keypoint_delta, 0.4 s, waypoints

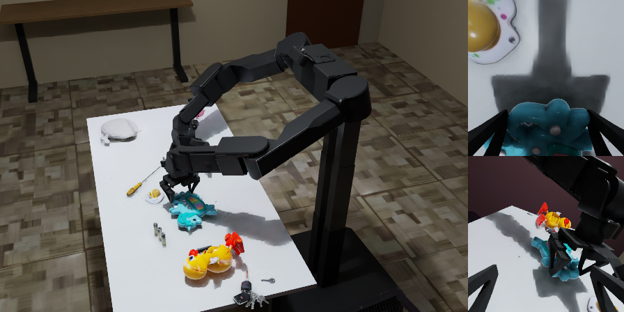R -147 1093 1591, 34 0 -94, -88 -34 -32, 99. L -189 1167 1458, -1 100 2, 78 -1 63, 82. Camera 1202, 0 56 83, 100 0 0

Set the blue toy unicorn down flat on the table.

R500500500504501501496498499 L499514499490501484515500504
